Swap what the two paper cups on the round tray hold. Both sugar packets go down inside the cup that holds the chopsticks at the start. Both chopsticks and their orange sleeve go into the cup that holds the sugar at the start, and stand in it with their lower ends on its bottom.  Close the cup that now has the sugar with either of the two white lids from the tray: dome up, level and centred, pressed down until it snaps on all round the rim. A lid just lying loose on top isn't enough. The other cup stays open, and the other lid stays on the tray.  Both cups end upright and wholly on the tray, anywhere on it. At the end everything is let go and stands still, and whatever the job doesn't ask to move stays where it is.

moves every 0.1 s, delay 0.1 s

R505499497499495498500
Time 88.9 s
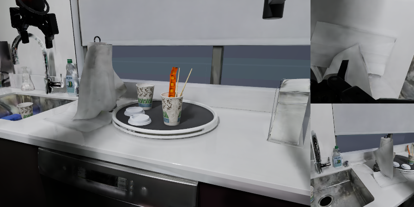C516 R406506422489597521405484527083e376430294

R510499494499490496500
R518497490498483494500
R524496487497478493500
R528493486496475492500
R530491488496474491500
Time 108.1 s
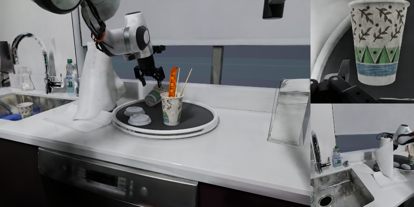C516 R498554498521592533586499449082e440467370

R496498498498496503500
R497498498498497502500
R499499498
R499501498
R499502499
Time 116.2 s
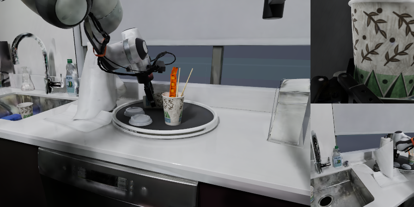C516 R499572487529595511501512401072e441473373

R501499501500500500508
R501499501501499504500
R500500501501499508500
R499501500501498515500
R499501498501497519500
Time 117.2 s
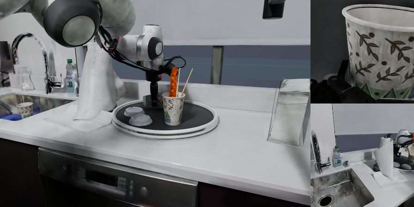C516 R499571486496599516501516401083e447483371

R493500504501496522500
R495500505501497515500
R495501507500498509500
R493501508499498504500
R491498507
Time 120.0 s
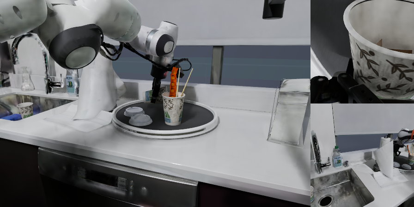C516 R497565488480596517499517402069e445490376

R485445477485485485490
R490447471483483482490
R495449467482482480490
R500453462482483479490
R503454458482484479490
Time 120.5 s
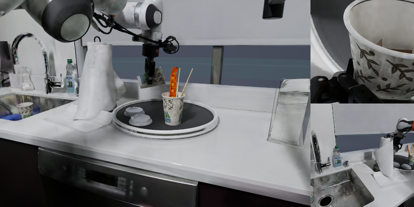C516 R492544483494600501517502402069e440476376

R505457454482484479490
R506459450482485478490
R508462446481486478490e476444473
R509465442481487477490e473443470
R511471439481488477490
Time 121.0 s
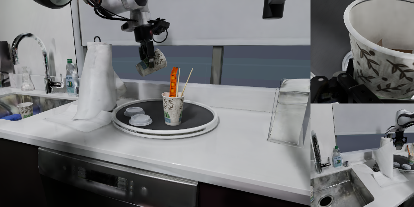C516 R495528471519597485531480407069e434461371

R511475439482489478490
R508483449486491482490
R511489450487491482490
R513493450487491482490
R513496454488492483490
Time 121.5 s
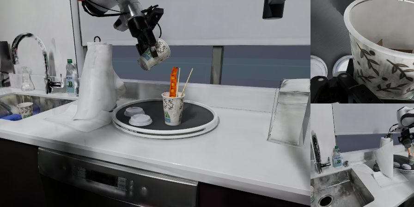C516 R499519454540587471531457415069e426447363

R513499453488492483490
R514501453489493483490
R513502454489493483490
R514506454489493483490
R515509455489493483490
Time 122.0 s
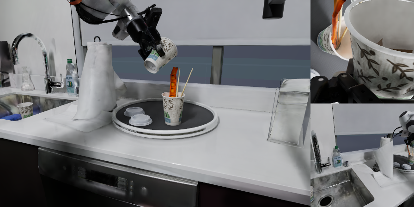C516 R506519437556574462527440424069e421440357

R516512456489492483490
R510509469493493487490
R510511472493492488490
R512512472492491488490
R516515469491490486490
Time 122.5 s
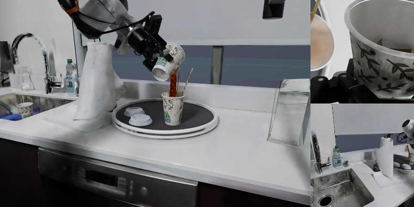C516 R513522422567559456520428433069e418437353

R511513478493491489490
R512516479493488489490
R515517480492486489490
R514516482492485489490
R515519483492482489490
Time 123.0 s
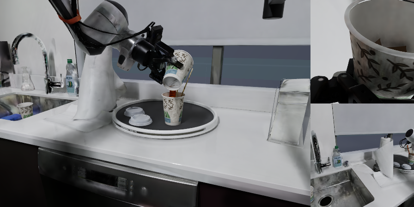C516 R521528411578545456514419443069e419436351

R515520487492480489490
R509515493494482492490
R507515497494480492490e495496496
R506512503495478492490
R502509506496481493490
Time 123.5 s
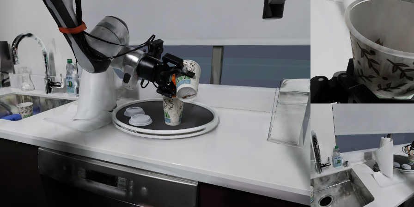C516 R530533404589531467513412454069e421437349

R500508509496479493490
R498507513496477493490
R496506514497479495490
R495506513497480496490
R494505515498480496490
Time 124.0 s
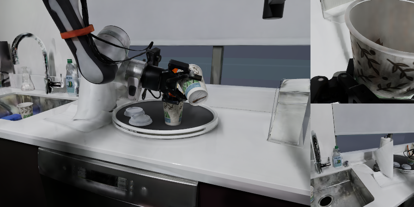C516 R535535403597520484513408462069e421437348

R494504516498479496490
R494505516498478496490
R494505516498478496490
R492506515498481497490
R489506513499486499490
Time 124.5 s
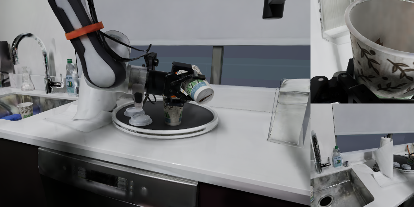C516 R538535405599512503512406468069e422436346

R487507513500490501490
R485507513500492502490
R485506513500492502490
R486506513500493502490
R488505510500495502490
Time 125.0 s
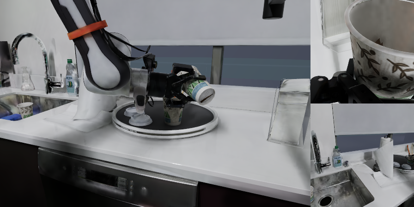C516 R537536407599511510514406470069e422436346

R491502506501497501490
R495500503
hold
hold
hold
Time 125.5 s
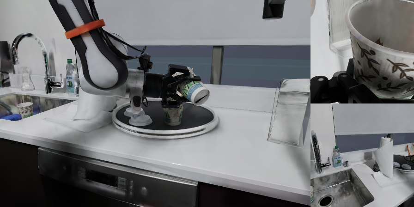C516 R535536409598512513516406470069e421436345

hold
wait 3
R500498503495500498490
R500496506491500496490
R499493509485500492490
R498489512480500489490
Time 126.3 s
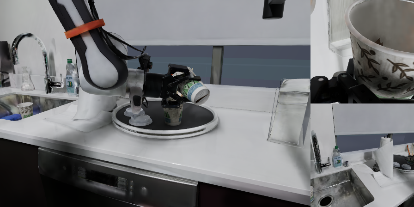C516 R535536409598512513515405473069e421436345

R496488515477501487490
R494490516476501486490
R493492516476502486490
R493494514475503486490
R493494514475503486490
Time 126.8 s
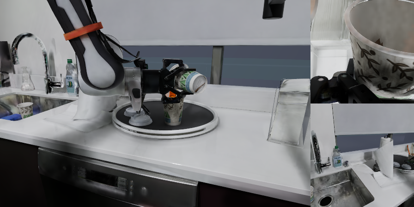C516 R533530415599501514501400498069e421436348

R494494513475504486490
R494494512475504486490
R494493512475503486490
R494493513475503486490
R494492514474503486490
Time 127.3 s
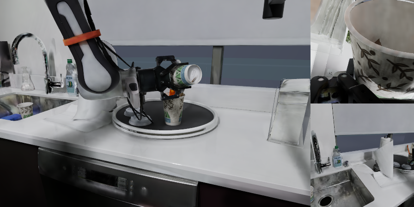C516 R530526420598490515486404526069e421438351

R495494514476502486490
R496496513479502487490
R497498511482502489490
R498500508485502491490
R498499508486502491490
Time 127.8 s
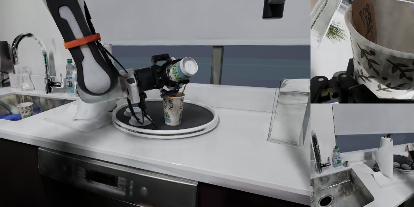C516 R528523424597482518476416548069e421439353

R498498509486502491490e499507516
R497498510485502490490e498507517
R497499509488501491490
R498500508491501493490
R500502505494501495490
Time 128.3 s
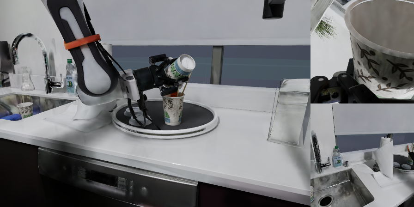C516 R526521426595478521470425558069e420439356

R501502503495502495490
R502503502496502496490
R501503503496502496490
R501503503497501497490
R502502503
